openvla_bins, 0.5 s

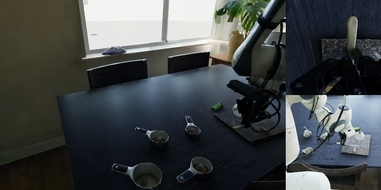R 410 115 708, -7 89 45, -35 -45 82, 13. Camera 483, 0 -89 -45

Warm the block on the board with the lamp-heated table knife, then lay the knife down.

145 126 148 128 129 128 0
